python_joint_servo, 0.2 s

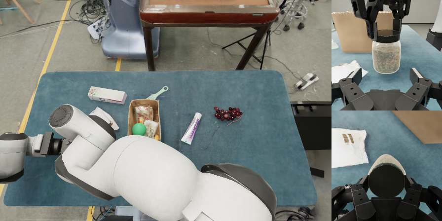R joints 32 31 21 -104 -15 132 61, 400 259 123, -1 -1 -100, -71 -71 1, 61. L joints 41 39 1 -120 -50 91 119, 393 346 70, 7 -96 -26, -100 -7 1, 85. Camera 236 -25 889, 40 2 -92, 4 -100 0
right.servo_j([0.566, 0.544, 0.369, -1.821, -0.256, 2.312, 1.061])
right.gripper.move(0.061)
left.servo_j([0.718, 0.678, 0.009, -2.099, -0.871, 1.593, 2.071])
left.gripper.move(0.085)

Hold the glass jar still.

right.servo_j([0.572, 0.565, 0.366, -1.812, -0.265, 2.325, 1.063])
right.gripper.move(0.021)
